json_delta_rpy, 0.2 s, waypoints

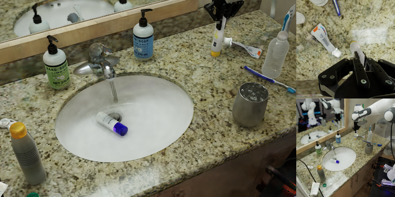R 559 -367 123, -1 -1 -100, 45 89 -1, 12. Camera 82 532 771, 47 -53 -71, -75 -66 0

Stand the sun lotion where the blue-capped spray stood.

{"arm": {"position": {"x": 0.1, "y": 2.1, "z": 29.9}, "rotation": {"roll": 0.4, "pitch": -0.3, "yaw": 0.6}, "grip": 0.00}}
